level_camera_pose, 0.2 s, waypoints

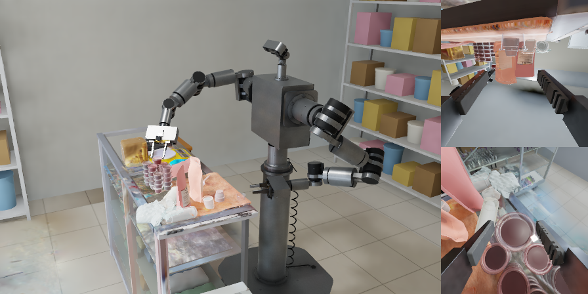R -294 694 1781, -12 67 -73, -99 -1 16, 47. L 153 820 1685, -99 6 -11, 11 0 -99, 55. Camera 877, 0 34 94, 100 0 0
R427674695488567427401499516047 L538705671401506489511500401055

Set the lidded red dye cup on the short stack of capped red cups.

R425676694489567427401500516042 L538705671401506489511500401054
